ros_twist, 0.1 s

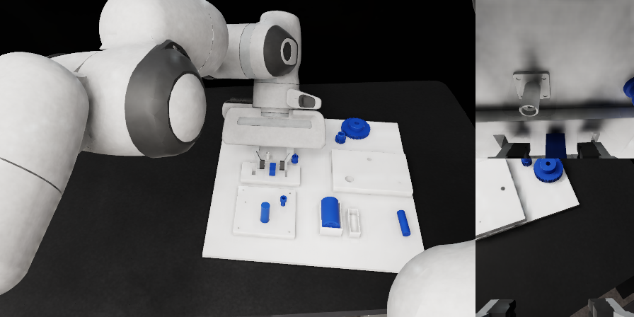R 527 -523 169, 11 18 -98, 87 -50 1, 46. L 524 -119 31, -62 10 -78, -18 -98 2, 30. Camera -121 3 710, 70 -6 -71, -8 -100 0

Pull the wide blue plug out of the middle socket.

right_twist: {linear: {x: 0.000, y: 0.000, z: 0.000}, angular: {x: 0.00, y: 0.00, z: 0.00}}
right_gripper: {position: 0.046}
left_twist: {linear: {x: 0.000, y: 0.000, z: 0.000}, angular: {x: 0.00, y: 0.00, z: 0.00}}
left_gripper: {position: 0.032}
